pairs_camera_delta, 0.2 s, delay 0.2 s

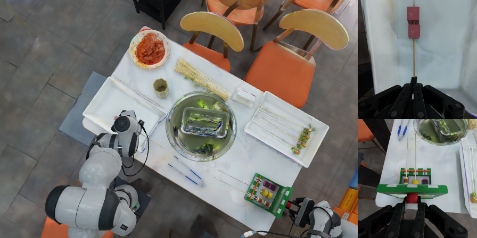R 524 411 1241, -38 -7 92, 44 -89 11, 27. L -219 73 1428, 4 15 99, 53 -84 10, 2. Camera 1475, 0 -14 -99

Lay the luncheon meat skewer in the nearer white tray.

R: position x=-1 y=-3 z=+2 rotation rx=-0.2 ry=+0.3 rz=+0.7 grip=-2 | L: position x=-1 y=-7 z=+18 rotation rx=-0.6 ry=+0.4 rz=+0.9 grip=-2
